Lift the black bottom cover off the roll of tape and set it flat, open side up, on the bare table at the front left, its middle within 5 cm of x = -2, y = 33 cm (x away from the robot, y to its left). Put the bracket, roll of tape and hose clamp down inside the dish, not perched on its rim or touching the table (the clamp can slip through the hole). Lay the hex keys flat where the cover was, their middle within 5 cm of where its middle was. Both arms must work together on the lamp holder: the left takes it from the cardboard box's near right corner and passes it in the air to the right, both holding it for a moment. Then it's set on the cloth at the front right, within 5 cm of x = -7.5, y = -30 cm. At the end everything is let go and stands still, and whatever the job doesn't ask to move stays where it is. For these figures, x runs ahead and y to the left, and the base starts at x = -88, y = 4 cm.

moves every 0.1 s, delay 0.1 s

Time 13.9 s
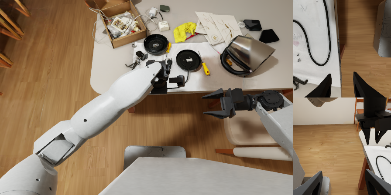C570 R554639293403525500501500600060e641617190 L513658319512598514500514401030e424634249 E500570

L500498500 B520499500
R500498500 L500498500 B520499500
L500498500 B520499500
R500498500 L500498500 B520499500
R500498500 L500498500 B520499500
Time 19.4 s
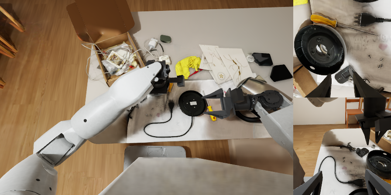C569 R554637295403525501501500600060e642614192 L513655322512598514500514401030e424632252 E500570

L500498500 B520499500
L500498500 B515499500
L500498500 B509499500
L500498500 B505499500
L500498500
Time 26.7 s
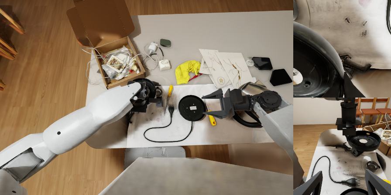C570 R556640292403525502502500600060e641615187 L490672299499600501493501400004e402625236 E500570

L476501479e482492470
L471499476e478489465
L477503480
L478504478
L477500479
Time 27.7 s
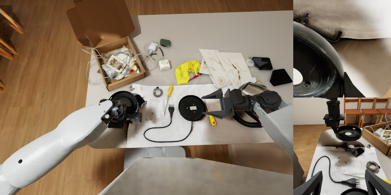C570 R556640292403525502502500600060e641615187 L468674283500600502493502400004e386615212 E500570

L478502477
L479502479e490484474
L476499481e490482469
L470500474e486473461
L478503472e490479468
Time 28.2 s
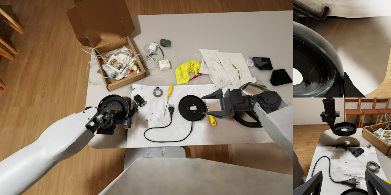C570 R556640292403525502502500600060e641615187 L456674277500600503494503400004e379607201 E500570

L474507470497501500500e490476467
L472509472
L469511470e489470467
L474519473e496480470
L481524478e502490474
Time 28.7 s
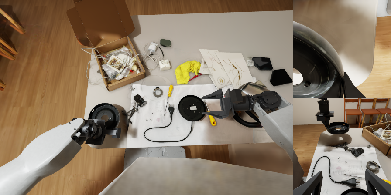C570 R556640292403525502502500600060e641615187 L444678267500600502492502400004e375599188 E500570

L487525481
L493519488
L496512495
L498509499
L499508499
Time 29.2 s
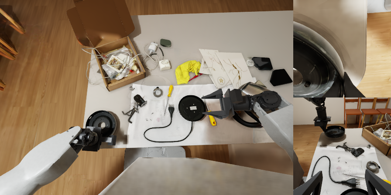C570 R556640292403525502502500600060e641615187 L440687261499600500492500400004e376597182 E500570

L500507499e507505494
L501506499e507505494
L501506499
L500506499
L500504501
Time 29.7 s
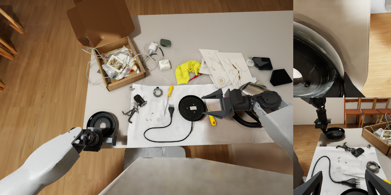C570 R556640292403525502502500600060e641615187 L439691261500600500493500400004e378599180 E500570

L500502500
hold
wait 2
L500500499500500500519
L500500499500500500519
L501499499500500500513
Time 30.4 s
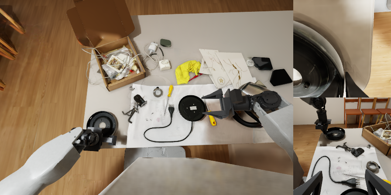C570 R556640292403525502502500600060e641615187 L439692261499600500492500400014e378600180 E500570

L501497500
L501497500
L500497500
L500498501
L500482500
L500466500
L509455508500503500500
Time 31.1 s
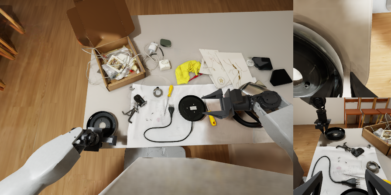C570 R556640292403525502502500600060e641615187 L440689261500600500493500400021e378600181 E500570

L516454515500507500500
L525469525501509500510
L526483532502509500510
L528492533501509501506e517533533
L522494528501507500500e515526525
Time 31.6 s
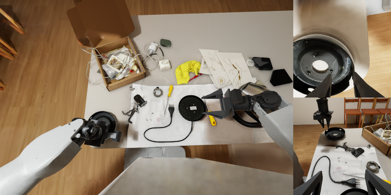C570 R556640292403525502502500600060e641615187 L449675268500600498482498402030e376601191 E500570

L527494531502508499507e517528530
L529494533502508500507
L530494534502509500500e518525539
L522494527502506500500e511515533
L523494528501507500507e511513535
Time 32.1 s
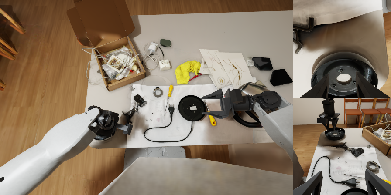C570 R556640292403525502502500600060e641615187 L462675278501600499470499405036e384613204 E500570

L524494531501508500507
L528494534502509500500
L521495524502505499500
L520495522501505499506e507502532
L522498521500507500506e508501538
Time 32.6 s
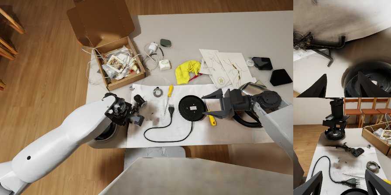C570 R556640292403525502502500600060e641615187 L473674288501600500459501409045e391620218 E500570

L527497529500510501500e514504547
L520492529502507500500e511501538
L524491530502507500507e514502538
L525494528501508500507
L529496529500508500505
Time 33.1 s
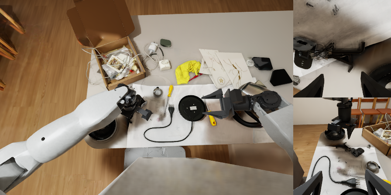C570 R556640292403525502502500600060e641615187 L483675298499600499447499416053e396621233 E500570

L521495520501505499500
L521494521501505499507e509493533
L522497521500508500506e510490539
L527497528500510501500e517491545
L519492531502506500500e513492536
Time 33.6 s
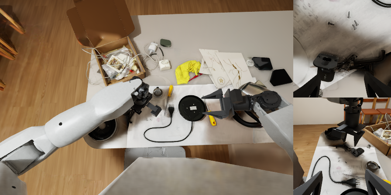C570 R556640292403525502502500600060e641615187 L494676305499600497436497423060e405623246 E500570

L523489530502505499507
L525493525501507500507
L527499524500509501500
L523497515500506499500e513489529
L519497516500505499507e509485530
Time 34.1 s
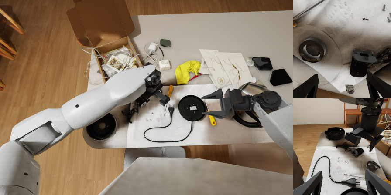C570 R556640292403525502502500600060e641615187 L506674316501600499429500430066e413622259 E500570

L512496523501505501507
L512496526502504501500
L516497516501504500500
L514498509500503500500e507488519
L508503504e501486517
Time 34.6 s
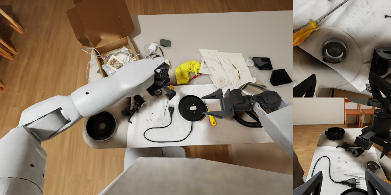C570 R556640292403525502502500600060e641615187 L515675323501600500423501436072e419619269 E500570

L501504506500501501500
L499501512
L500503506
L501505503e499492507
L503505502e499491509
